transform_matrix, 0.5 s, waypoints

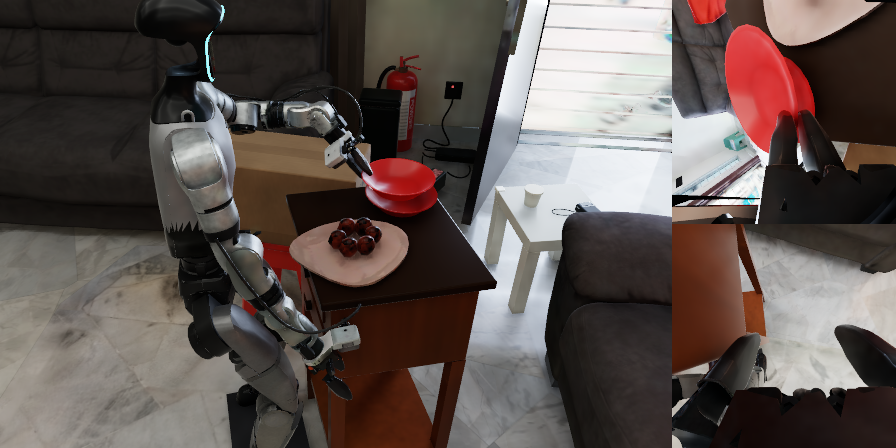R 219 -255 580, 53 -22 -82, -11 -98 19, 78. L 370 115 834, 54 -41 -73, -65 35 -67, 6. Camera 27 -937 1509, 20 78 -60, 97 -25 0
right matrix: 0.840 -0.112 0.530 0.219 0.008 -0.976 -0.218 -0.255 0.542 0.188 -0.819 0.580; gripper: 0.078
left matrix: -0.535 -0.650 0.539 0.370 -0.841 0.351 -0.412 0.115 0.079 -0.674 -0.735 0.834; gripper: 0.006

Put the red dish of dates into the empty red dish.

right matrix: 0.840 -0.112 0.530 0.219 0.008 -0.976 -0.219 -0.255 0.542 0.188 -0.819 0.580
left matrix: -0.505 -0.633 0.586 0.383 -0.863 0.359 -0.356 0.129 0.016 -0.686 -0.728 0.823; gripper: 0.000
